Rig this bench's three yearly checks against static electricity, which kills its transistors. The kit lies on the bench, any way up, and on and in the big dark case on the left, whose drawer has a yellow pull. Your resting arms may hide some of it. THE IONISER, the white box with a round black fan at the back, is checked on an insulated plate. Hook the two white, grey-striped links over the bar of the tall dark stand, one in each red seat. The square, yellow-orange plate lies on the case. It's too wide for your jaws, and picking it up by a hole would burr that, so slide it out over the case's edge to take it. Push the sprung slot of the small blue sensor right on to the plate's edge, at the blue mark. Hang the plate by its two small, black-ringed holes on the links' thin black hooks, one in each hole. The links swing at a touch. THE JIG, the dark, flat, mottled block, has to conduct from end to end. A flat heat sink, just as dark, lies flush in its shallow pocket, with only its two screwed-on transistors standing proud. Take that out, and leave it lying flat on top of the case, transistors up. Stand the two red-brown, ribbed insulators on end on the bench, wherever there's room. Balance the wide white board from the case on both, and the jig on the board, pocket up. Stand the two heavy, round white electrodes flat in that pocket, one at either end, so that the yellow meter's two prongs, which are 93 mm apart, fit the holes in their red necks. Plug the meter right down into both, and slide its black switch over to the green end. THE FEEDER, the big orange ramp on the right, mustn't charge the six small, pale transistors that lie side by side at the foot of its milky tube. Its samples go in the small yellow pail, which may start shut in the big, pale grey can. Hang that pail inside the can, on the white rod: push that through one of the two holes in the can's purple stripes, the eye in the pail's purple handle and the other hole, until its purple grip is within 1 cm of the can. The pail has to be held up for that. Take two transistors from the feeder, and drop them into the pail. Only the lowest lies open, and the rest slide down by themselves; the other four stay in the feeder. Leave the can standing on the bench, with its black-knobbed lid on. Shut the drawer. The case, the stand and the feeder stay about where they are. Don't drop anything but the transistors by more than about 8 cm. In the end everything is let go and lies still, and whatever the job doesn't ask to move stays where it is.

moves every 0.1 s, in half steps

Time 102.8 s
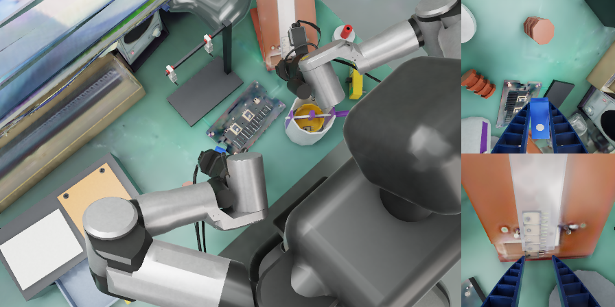C579 R547796374489585552597499522039e611704354 L495765295474590534412463530024e460673247

R492496499
R496498501
hold
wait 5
R500504503
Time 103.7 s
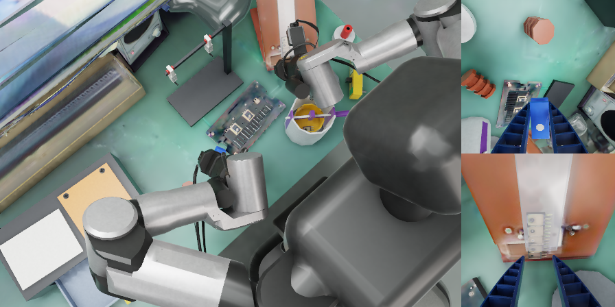C579 R546795374489585552598499522040e610704354 L495765295474590534412463530024e460673247

R498508504
R497510505500498503500
R497510505
R502512506
